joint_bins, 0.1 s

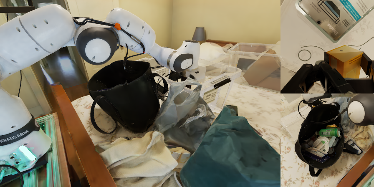R joints -13 68 11 -57 -11 129 49, 801 -92 81, 11 2 -99, 78 62 9, 55. Camera 195 -548 545, 45 74 -51, 84 -54 -4

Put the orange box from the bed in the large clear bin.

128 131 128 131 128 128 127 45
